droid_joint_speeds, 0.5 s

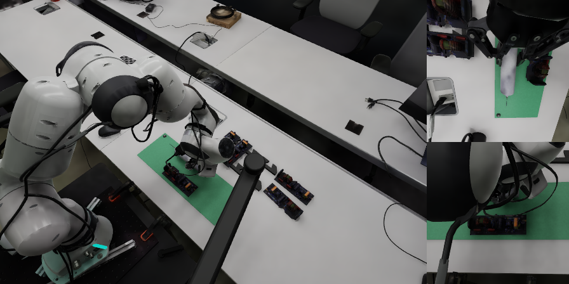R joints -4 40 -4 -124 60 138 26, 476 13 39, -3 55 -83, -100 -4 1, 42. Camera 145 -435 977, 41 39 -82, 69 -73 0

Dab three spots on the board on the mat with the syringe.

[0.02, 0.00, -0.02, 0.00, 0.01, -0.02, -0.01, 0.99]
